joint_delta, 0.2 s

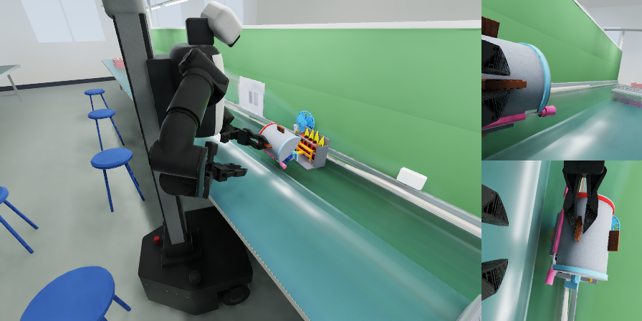R joints 40 -60 50 -117 0 -28 -45, 155 -126 99, 86 41 -29, 45 -89 7, 40. L joints -32 58 -99 -122 -41 28 30, 318 -3 137, 64 -77 -8, -16 -3 -99, 16. Camera -78 -940 647, 23 83 -51, 96 -27 0

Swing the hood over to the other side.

R500500500500500500500501 L507483492529471515521498
